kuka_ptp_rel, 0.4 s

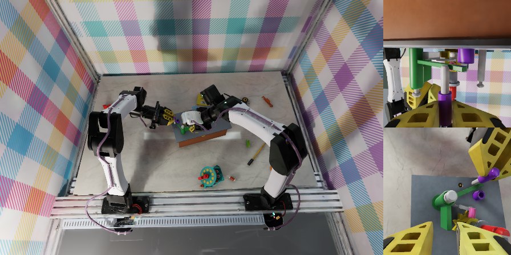R joints 37 101 82 -40 -30 -63, 300 18 163, 6 66 -75, 94 22 26, 21. L joints -7 115 83 -61 73 -89, 343 100 155, -14 -94 -30, 99 -14 -3, 10. Camera -162 21 959, 49 -1 -87, -2 -100 -1

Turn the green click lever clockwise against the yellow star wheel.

R: PTP_REL {A1 -0.10, A2 0.11, A3 -2.57, A4 3.08, A5 -0.20, A6 0.37}
R: GRIP(19.8)
L: PTP_REL {A1 -0.33, A2 0.58, A3 1.13, A4 1.14, A5 -0.23, A6 -1.77}
L: GRIP(0.0)
